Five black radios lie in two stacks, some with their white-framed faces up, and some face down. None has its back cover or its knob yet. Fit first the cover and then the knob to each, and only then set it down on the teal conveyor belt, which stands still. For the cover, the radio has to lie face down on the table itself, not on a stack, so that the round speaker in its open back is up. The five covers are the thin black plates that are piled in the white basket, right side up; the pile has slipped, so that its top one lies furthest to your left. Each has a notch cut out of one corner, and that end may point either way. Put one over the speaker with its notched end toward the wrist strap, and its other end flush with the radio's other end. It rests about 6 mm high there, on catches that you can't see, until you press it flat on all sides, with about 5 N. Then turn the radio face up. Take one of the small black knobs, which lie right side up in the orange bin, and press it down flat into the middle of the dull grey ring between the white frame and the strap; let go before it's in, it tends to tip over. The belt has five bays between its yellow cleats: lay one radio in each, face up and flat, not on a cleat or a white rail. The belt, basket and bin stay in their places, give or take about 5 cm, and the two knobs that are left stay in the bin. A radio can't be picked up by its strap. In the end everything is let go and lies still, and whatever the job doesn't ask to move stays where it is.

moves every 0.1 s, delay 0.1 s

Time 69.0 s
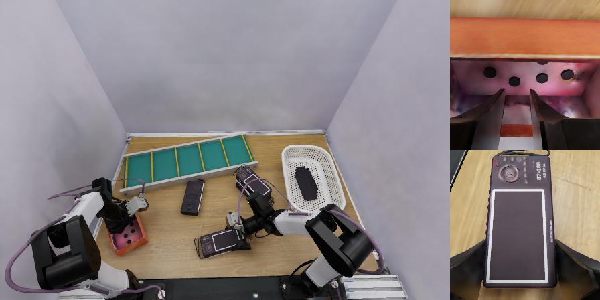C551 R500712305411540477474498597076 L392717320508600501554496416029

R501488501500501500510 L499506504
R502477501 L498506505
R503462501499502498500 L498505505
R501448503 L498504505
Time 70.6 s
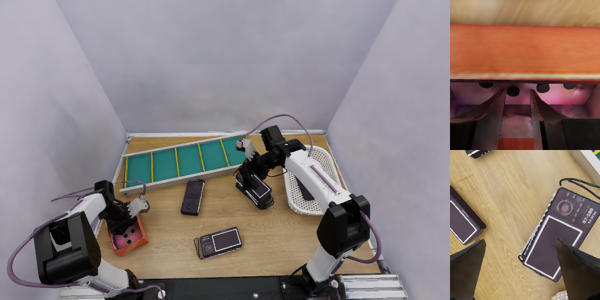C551 R519676357439577519549519585086 L392721320509600501554496416029

R545532512484530472500 L499501503
R527530497489519480500 L499501503
R518519490494512486500 L499501503
R514511492497508489500 L499501503
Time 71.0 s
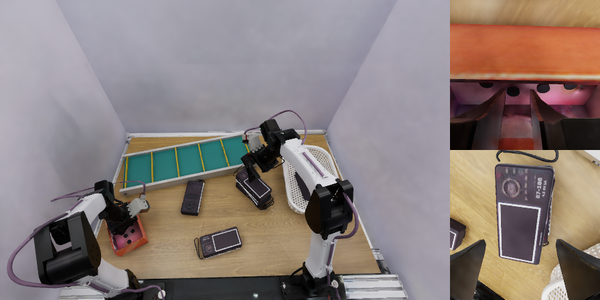C551 R528686365461590519572518567086 L392721320508600501554496416029

R512502497501505491500 L499501503
R510499499502504492500 L499501503
R510499498502503493500 L499500503
R509498498501503493500 L498500503
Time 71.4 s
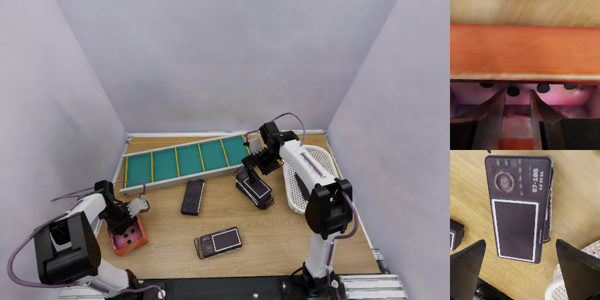C551 R529688364464591518575517564086 L392721320508600501554496416029

R508498498501502494500 L498501502
R507496499502502495500 L498500503
R505495498501501497500 L499501503
R504495498 L499501503
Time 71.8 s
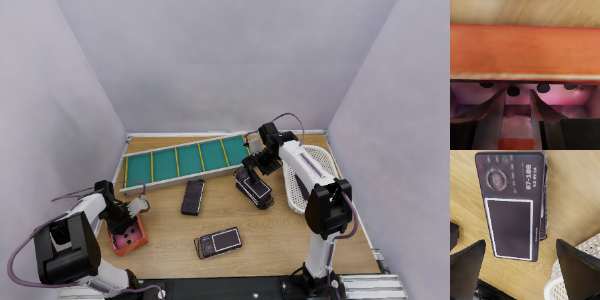C551 R531689365469593519577513562086 L392721320508600501554496416029

R502496497 L499500503
R501498498 L499501502
L499501503
L499501502
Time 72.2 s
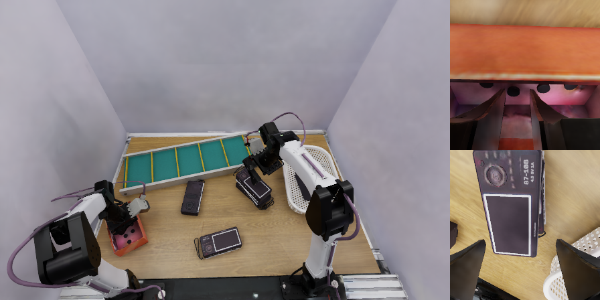C551 R532688364470593520578512562086 L392721320508600501554496416029

L499500503
L498501502
L498500503
L498501503501500501472
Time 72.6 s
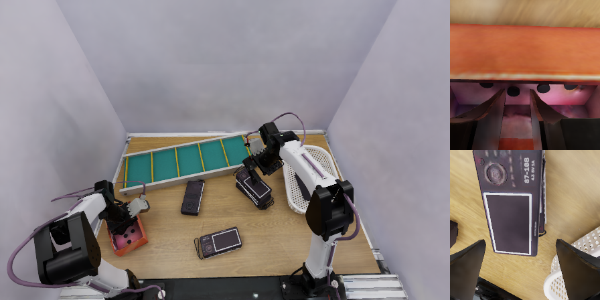C551 R532688364470593520578512562086 L392721320508600501554496416029

L499500503501500501472
L500500500499500500483
L500500498499500500487
L500500498499500500487
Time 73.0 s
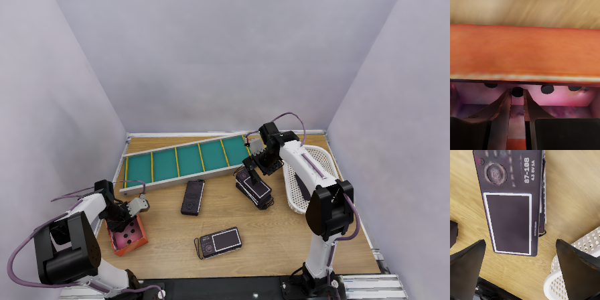C551 R532688364470593520578512562086 L391721321508600502555498416014

L500500499499500500487
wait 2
L500483498
L500466499
L501440498
L501416499
L523415492499499500490
L546427483496498500490
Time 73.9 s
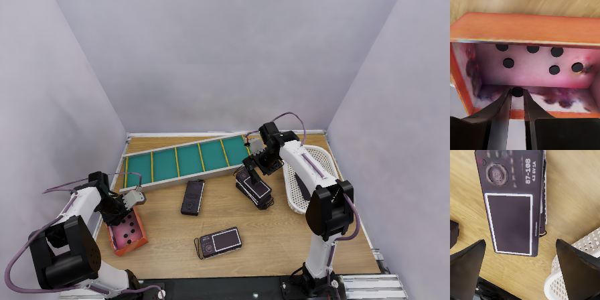C551 R531688364470593520577512562086 L390707326506600506555502416014

L574457472492496499490
L584477469490493500490
L583488469492489502490
L579493468493486503490
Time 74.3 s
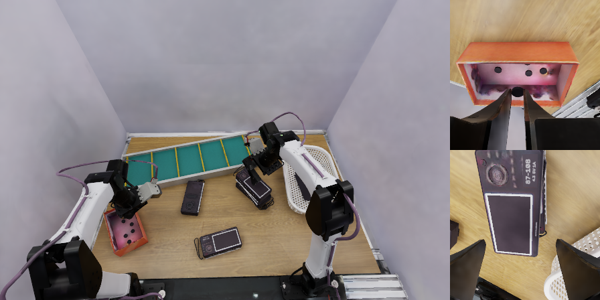C551 R531687364469593520577512562086 L412695325507600504550500413014

L576495468495484504490
L573494470498483504490
L572495471499482503490
L572495473501482502490
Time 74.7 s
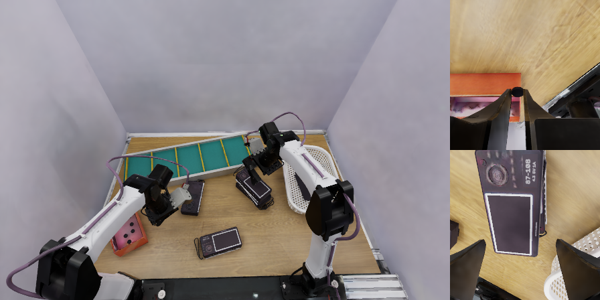C551 R531687364469593520577512562086 L440695317505600499552497415014

L573496476502482501490
L576493480504482500490
L576492481506482498490
L575492481506483497490
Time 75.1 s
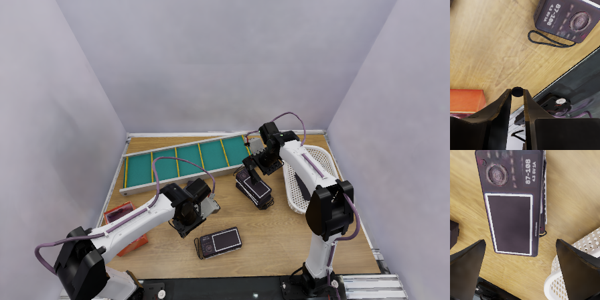C551 R531687364469593520577512562086 L464698307503600497558496418014

L557505486506485497490
L541517492506487497490
L520522500505489498490
L508522504505491499490
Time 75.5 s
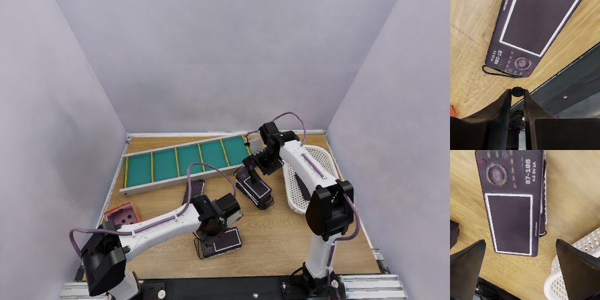C551 R531687364469593520577512562086 L483702301505600499564496423014

L501513505504494500490
L500504505504496500490
L500497505504497500490
L498495504504497500490
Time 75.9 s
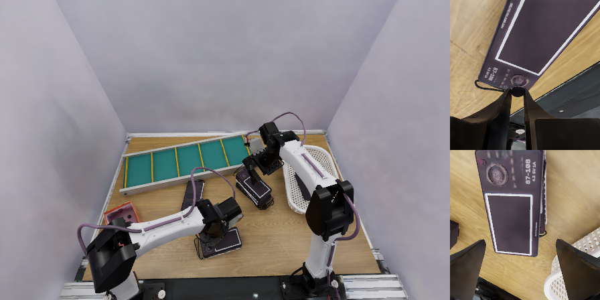C551 R531687364469593520577512562086 L484708301506600500567496426014

L496495502503498501490
L495495502503498501490
L495495501502499501490
L496495500
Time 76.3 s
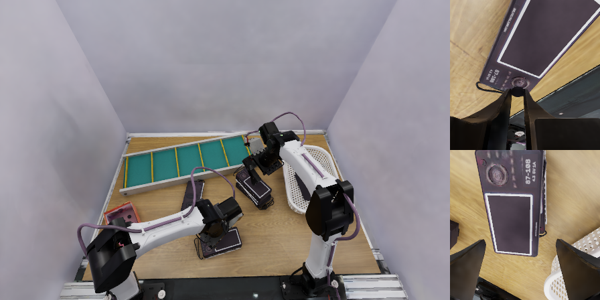C551 R531687364469593520577512562086 L484708302506600502568497427014

L497495500
L498495499
L498495498
L498497498
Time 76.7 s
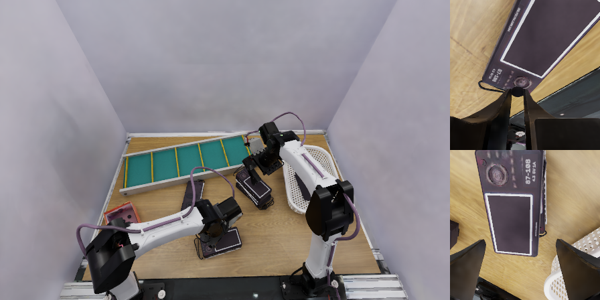C551 R531687364469593520577512562086 L484707303506600503569498428014

L498499498
hold
hold
hold
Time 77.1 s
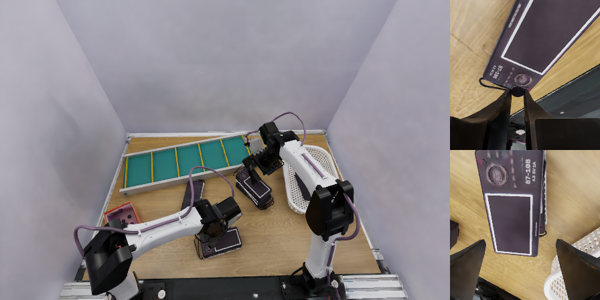C551 R531687364469593520577512562086 L484707302506600503569498428014

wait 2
L500507497
L500513494
L500512495
L505506500
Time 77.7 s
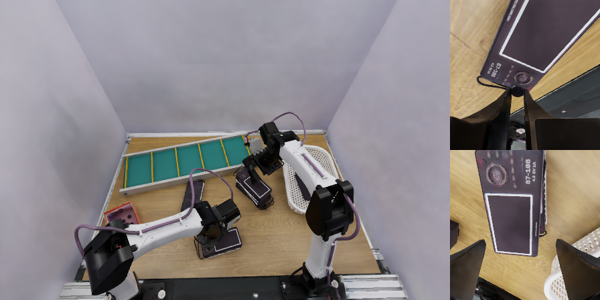C551 R531687364469593520577512562086 L482709300503600502569499427014

L509501504502499497490
L509500505502499497490
L509500505502499497490
L509500505502499497490
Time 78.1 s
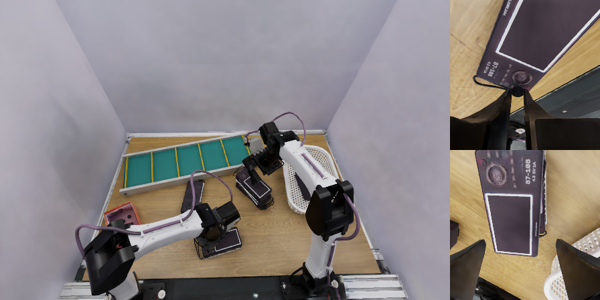C551 R531687364469593520577512562086 L481710299502600501569499427014

L509500505502499497490
L509499505502500497490
L509499505502500497490
L508499505502500497490
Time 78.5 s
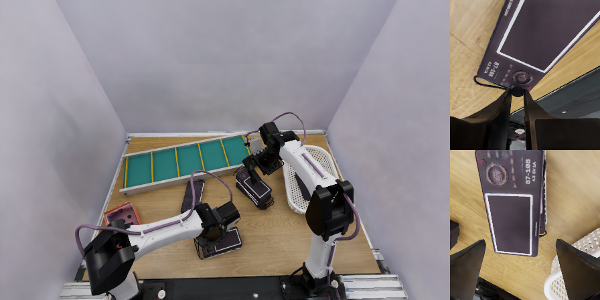C551 R531687364469593520577512562086 L481710300503600502569499428014

L507499504502500497490
L505499503
L503499502
hold
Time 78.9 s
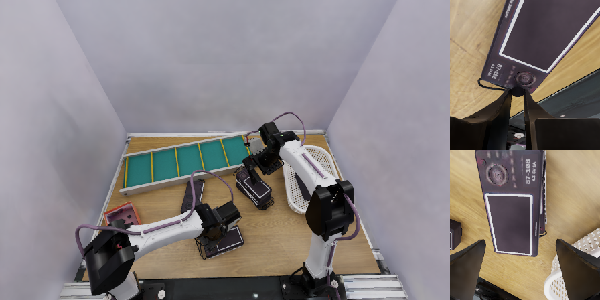C551 R531687364469593520577512562086 L483710300505600503569499428014

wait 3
L505496500
L511492500
L511496500
L504505498498500503490
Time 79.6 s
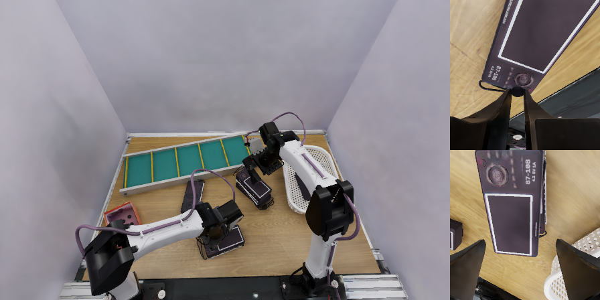C551 R531687364469593520577512562086 L487708302509599506569498427014

L492511495497499506490
L489511495496499506490
L489507495497499505490
L489506495497499505490
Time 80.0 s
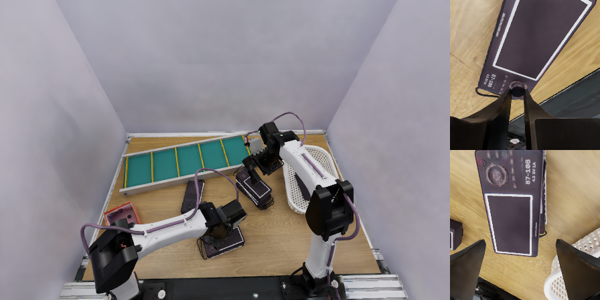C551 R531688364469593520577512562086 L489708302510599506569498427014

L488506495497499505490
L488506495497500505490
L488506495497500505490
L489506494497500505490
L489506494497500505490
L491505495498500504490
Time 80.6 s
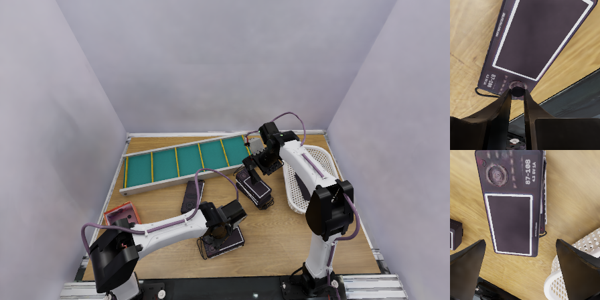C551 R531688364469593520577512562086 L489709302509600505569498428014

L493503496498500503490
L496501498
hold
hold
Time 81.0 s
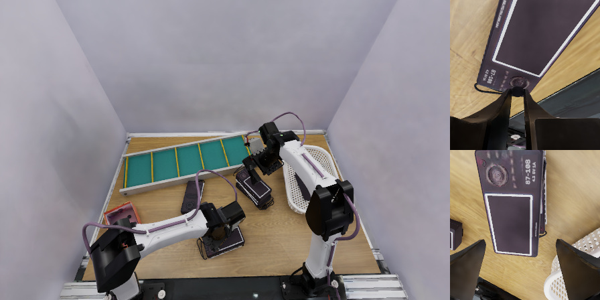C551 R531688364469593520577512562086 L486710301505600503569499428014

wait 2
L501503501
L501506501
L501509501
L502509502
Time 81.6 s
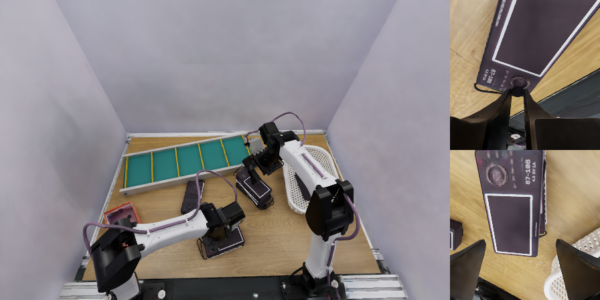C551 R531688364469593520577512562086 L486710300505600503569499428014

L499511500500500500490
L496512499499500502490
L494515497498500503490
L491517496497500505490
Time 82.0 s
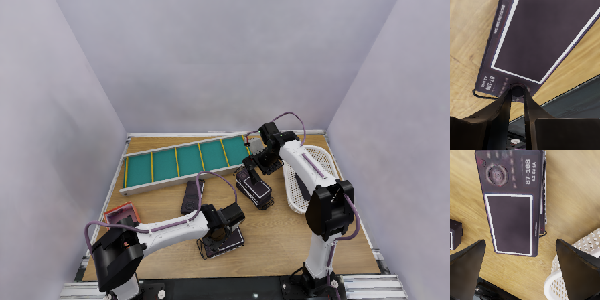C551 R531688364469593520577512562086 L486712301505600503569499428014

L489520495497500506490
L486524493496500508490
L486524493496500508490
L486524493496500508490
L490517495497500505490
L495509498499500503490
L498504500500500501490
L501498501501500499490
L501498501
L501499501
L501499501
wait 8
L501499501
hold
L501499501500500499527
L501499501500500499527
L501499501500500499525
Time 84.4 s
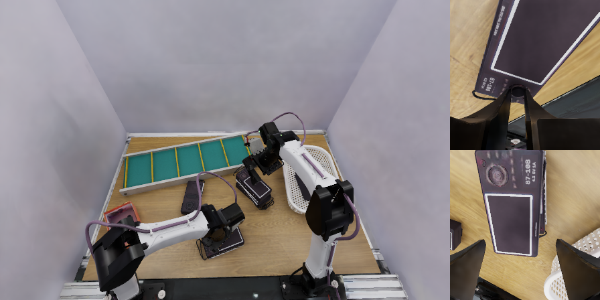C551 R531688364469593520577512562086 L486713301504600504569500428026

L504499500
L505499500
L505499500
L504499500
L504487500
L504475500
L505462503501503491500
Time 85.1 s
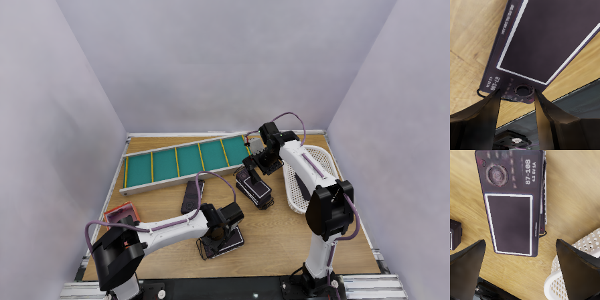C551 R531688364469593520577512562086 L485712301503600503570500428040

L505451509503506484500
L504456515507512470540
L503465522511517460540
L503481524517521456534
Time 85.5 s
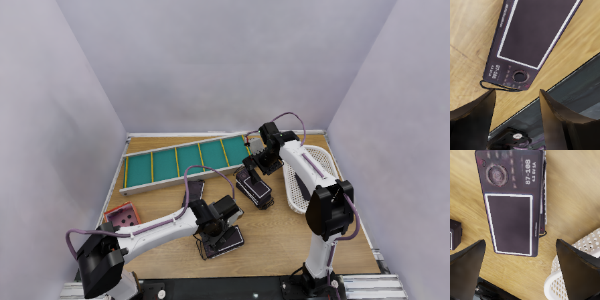C551 R531688364469593520577512562086 L486703303520598504566489425065

L511487525523525454508
L522495520525524459505
L528498516527522463500
L530498511522516473500
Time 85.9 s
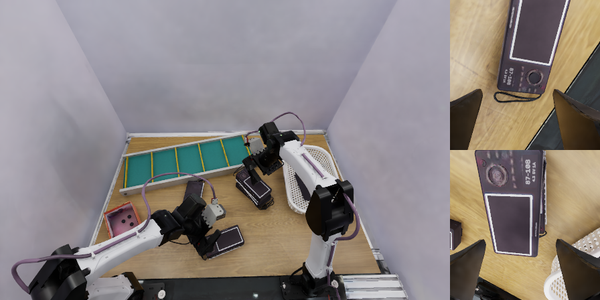C551 R531688364469593520577512562086 L482707306554584509548478415086

L527497508517511481500
L524488510514507486500
L519485510511505489500
L513488508508503493500
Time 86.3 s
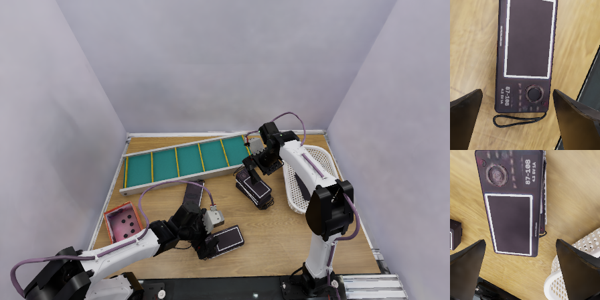C551 R531688364469593520577512562086 L487710306566574512537482409086

L509490506506502495500
L507492505505502496500
L507493504505502496500
L506494503504502497500
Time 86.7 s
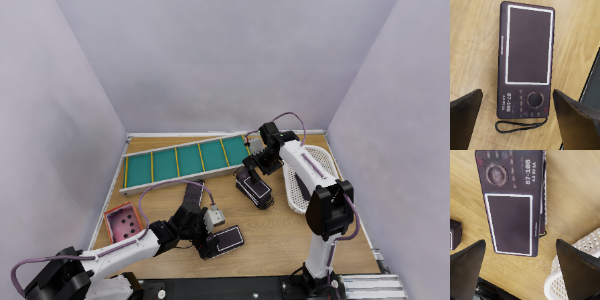C551 R531688364469593520577512562086 L488709308569571514536483408086

L504495502503502498500
L502496501
L501497501
L500498501
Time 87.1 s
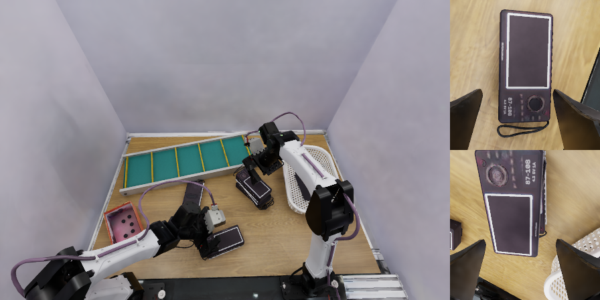C551 R531688364469593520577512562086 L489708308570570514534485407086

L500498501
L500498501
L500498501
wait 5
L502506496
L504513492
L505519490
L504525488499500501500
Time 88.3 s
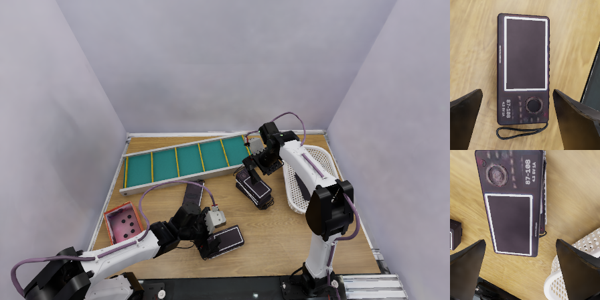C551 R531688364469593520577512562086 L491708307572568514531486406086

L502525494498498501500
L500521499498497501500
L499519502504496502500
L499518502509496504500
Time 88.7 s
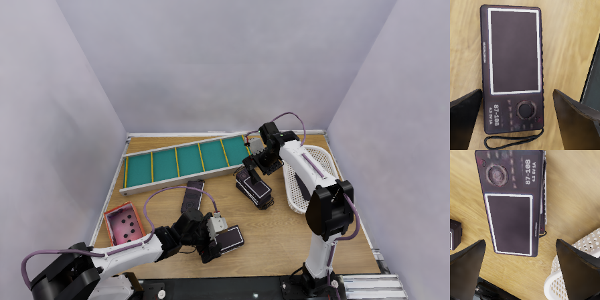C551 R531688364469593520577512562086 L492713304572568512529486405086

L498519502511496505500
L497518504511496506500
L496515504507496505500
L495512504505497505500
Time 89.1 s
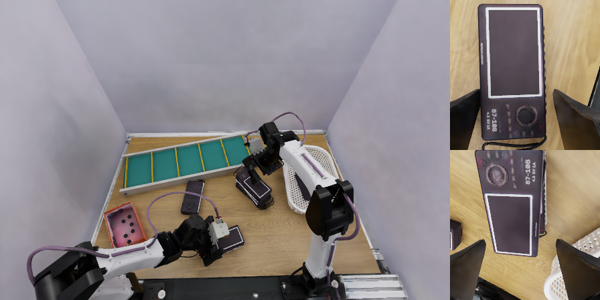C551 R531688364469593520577512562086 L492716304571568519530495405086

L495510504503497504500
L495510503502497503500
L495510502501498503475
L495510501501498503475
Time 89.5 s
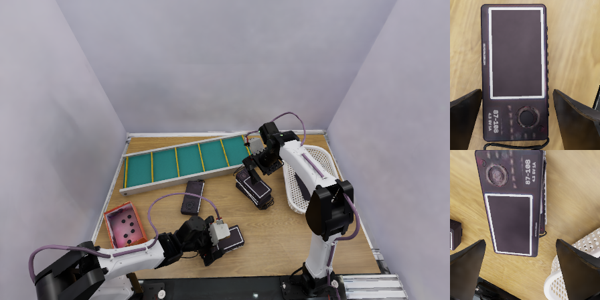C551 R531688364469593520577512562086 L492716305570568521531498405083

L495510500500498503482
L495509499500499503486
L495509499499499503486
L494509498499499504486
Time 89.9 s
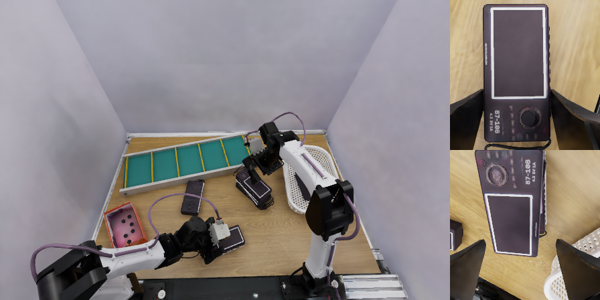C551 R531688364469593520577512562086 L493716305571567522531499405076

L493509498498499504490
L493508498498499504490
L493491498498499504490
L493474498498499504490
L493447498498499504490
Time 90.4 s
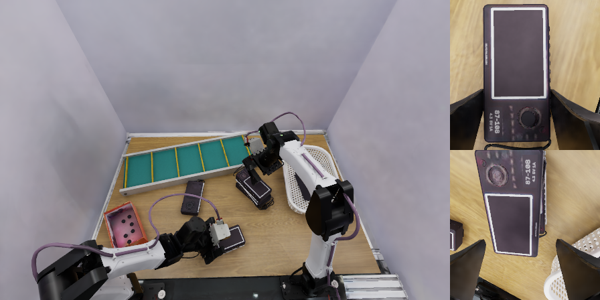C551 R531688364469593520577512562086 L493716305570568523532499405076

L497421499
L505406502
L511400504503501493490
L509418502503502493490
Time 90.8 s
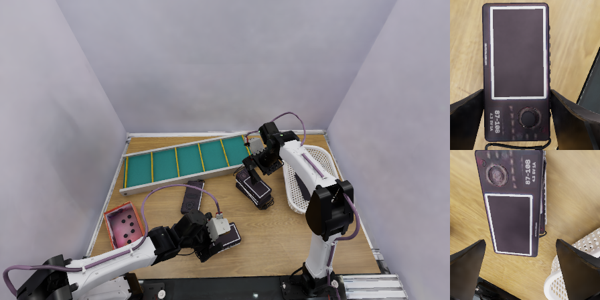C551 R531688364469593520577512562086 L489702305563574522534499406076

L505437499501502494490
L504456497501502495490
L506462499502502493490
L510462502504502490490
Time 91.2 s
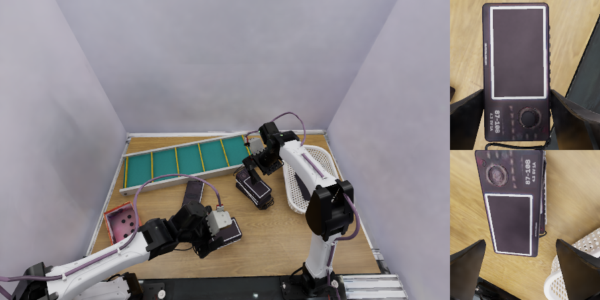C551 R531688364469593520577512562086 L488692304560577521534498406076

L514460504505502488490
L516458506506502487490
L517457507506502486490
L516460506506502487490
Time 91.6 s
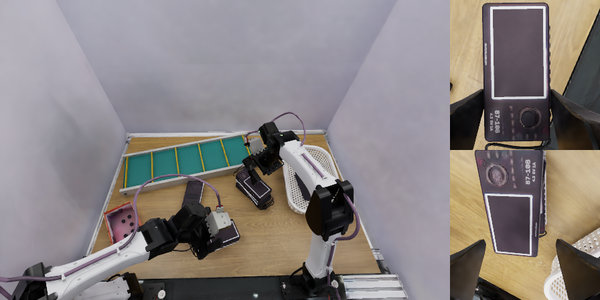C551 R531688364469593520577512562086 L487692304559578520534498406076

L513468504505502489490
L497482515503495493490
L481494529501488497490
L462500548500478499490
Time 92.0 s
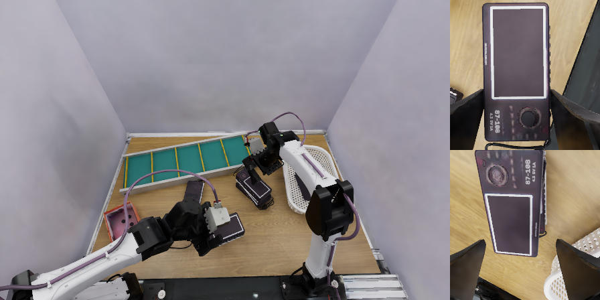C551 R531688364469593520577512562086 L490682306567571524534499406076

L448502561500472500490
L440503563500469501490
L438504562499469501490
L438503560499470501490
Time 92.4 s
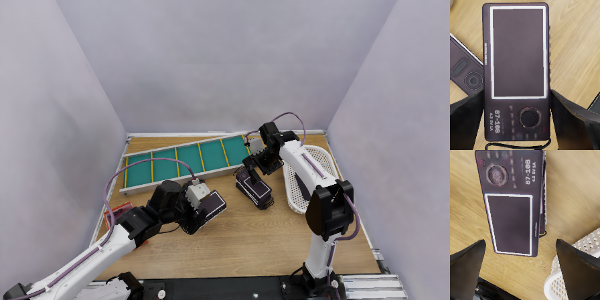C551 R531688364469593520577512562086 L474681324557570543561499421076

L438503561499470501490
L437504561499470500490
L436504561499470500490
L434503561500469500490
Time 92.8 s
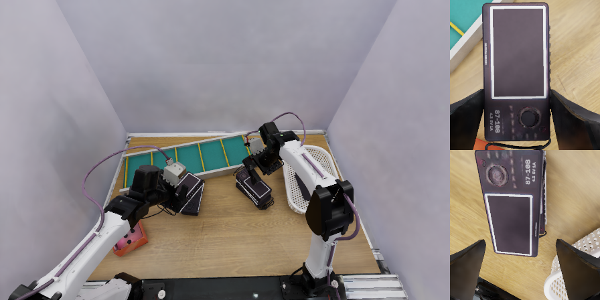C551 R531688364469593520577512562086 L453681342541571558583499443076

L432501561501468500490
L429500560501467500490
L426500558501466500490
L423501556501465500490
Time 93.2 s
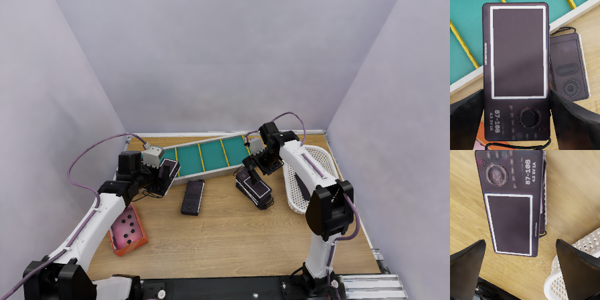C551 R531688364469593520577512562086 L433681359521571567596499471076

L421502554501464500490
L425509549501466500490
L429516544501468500490
L448533531501475501490
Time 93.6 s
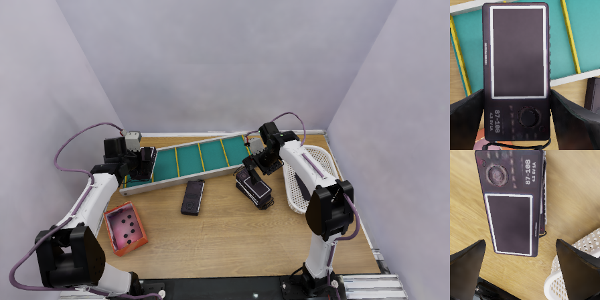C551 R531688364469593520577512562086 L411681375500571570600499501076

L465546519500482501490
L481546509501488501490
L489544503501492500490
L492534500500494500490
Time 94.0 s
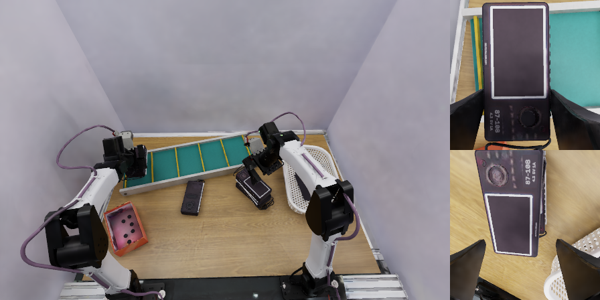C551 R531688364469593520577512562086 L401690381490571570599499515076

L492523501500494500490
L493515501500495501490
L494514499500495501490
L494515497499495501490
